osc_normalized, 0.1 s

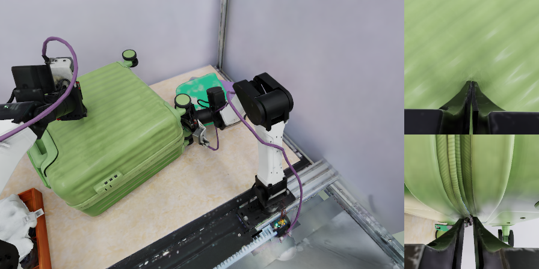R 423 -167 124, 25 96 -9, 6 8 99, 12. L 465 95 270, 75 -34 -57, -41 -91 -1, 0. Camera -114 3 753, 52 -29 -80, -49 -87 0

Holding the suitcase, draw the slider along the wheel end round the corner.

[-0.035, -0.008, -0.005, -0.005, 0.000, -0.018, 0.88, 0.001, -0.002, 0.000, 0.000, 0.000, 0.000, 1.00]
